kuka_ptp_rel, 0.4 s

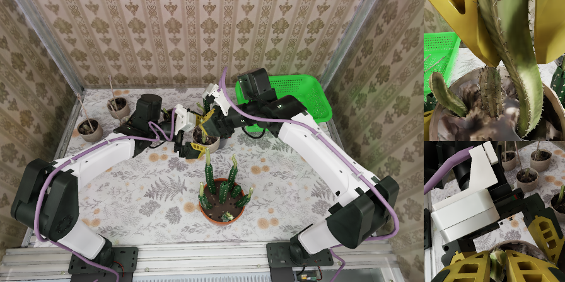R joints 29 89 88 -42 -40 -16, 304 -10 305, 18 83 -53, 92 -33 -22, 11. L joints -26 95 63 2 61 27, 308 -11 234, -1 -97 -24, -100 1 -1, 83. Camera -91 -12 840, 54 -3 -84, -3 -100 2

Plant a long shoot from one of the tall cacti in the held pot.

R: PTP_REL {A1 0.05, A2 0.89, A3 -0.62, A4 0.05, A5 -0.10, A6 0.16}
R: GRIP(6.4)
L: GRIP(72.2)
